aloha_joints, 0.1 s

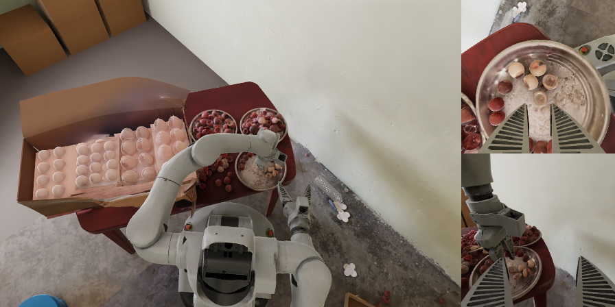R joints -142 5 9 -166 5 -24 6, 360 -268 202, 94 -2 -35, -3 -100 0, 119. L joints -28 -14 121 -63 -50 44 -45, 520 -149 60, 15 -5 -99, -93 34 -16, 38. Camera -152 -1 1328, 50 1 -87, 7 -100 2
[-0.482, -0.245, 2.114, -1.094, -0.872, 0.766, -0.785, 0.32, -2.482, 0.086, 0.152, -2.893, 0.088, -0.415, 0.106, 0.99]

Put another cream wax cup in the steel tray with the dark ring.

[-0.546, -0.272, 2.173, -1.101, -0.793, 0.664, -0.885, 0.31, -2.482, 0.086, 0.152, -2.893, 0.088, -0.415, 0.106, 0.99]
